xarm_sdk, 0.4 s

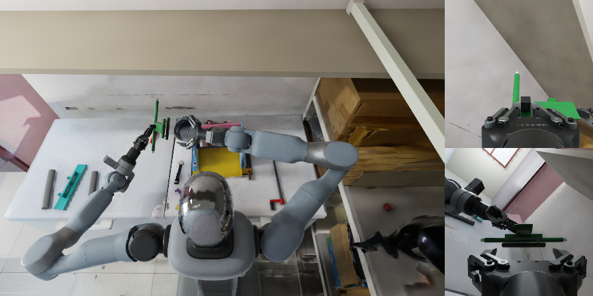R 455 165 385, 38 87 -30, 75 -11 65, 101. L 503 292 351, 78 -52 34, -61 -54 57, 18. Camera -174 -43 1177, 56 1 -83, 1 -100 -1
right.set_servo_cartesian([455.2, 165.4, 385.5, 114.8, -44.5, 138.3])
right.set_gripper_position(829)
left.set_servo_cartesian([503.1, 292.3, 350.8, 59.3, -48.0, 80.1])
left.set_gripper_position(148)

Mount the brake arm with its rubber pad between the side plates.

right.set_servo_cartesian([468.6, 106.3, 368.9, 121.0, -48.2, 132.1])
right.set_gripper_position(836)
left.set_servo_cartesian([503.0, 258.5, 352.4, 58.7, -53.5, 75.2])
left.set_gripper_position(0)
